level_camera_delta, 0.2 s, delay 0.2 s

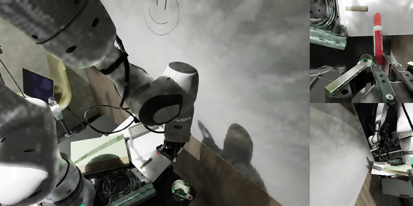R 62 596 350, -2 99 -10, 77 8 63, 16. Camera 757, 0 70 72, 100 0 0

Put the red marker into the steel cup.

R531484489466495483484
